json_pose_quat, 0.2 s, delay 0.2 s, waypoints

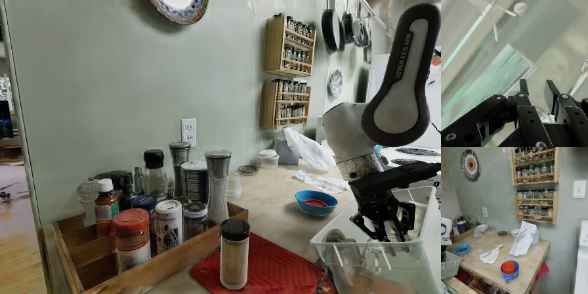R 108 200 -3, -47 -1 -88, 68 63 -38, 25. Camera 54 784 307, 73 -65 -19, -66 -75 1
{"arm": {"position": [0.108, 0.200, -0.003], "rotation": [0.218, -0.417, -0.875, 0.111], "gripper": 0.025}}

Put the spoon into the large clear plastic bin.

{"arm": {"position": [0.136, 0.201, 0.047], "rotation": [0.217, -0.418, -0.875, 0.108]}}
